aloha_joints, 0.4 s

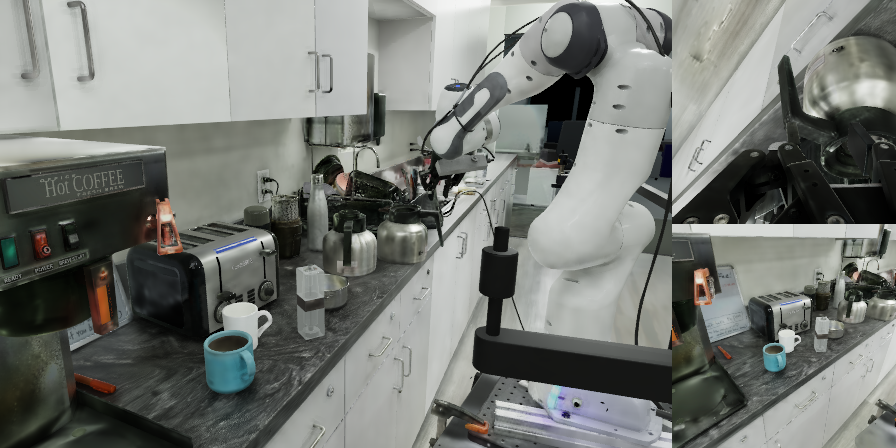R joints -27 -8 -12 -135 -20 152 17, 448 -380 228, 25 -38 -89, 69 72 -11, 41. Camera -83 899 492, 56 -79 -25, -82 -58 0
[-0.476, -0.139, -0.206, -2.357, -0.341, 2.660, 0.293, 0.47]

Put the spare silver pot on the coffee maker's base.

[-0.598, -0.137, -0.094, -2.448, -0.774, 2.813, 0.822, 0.46]
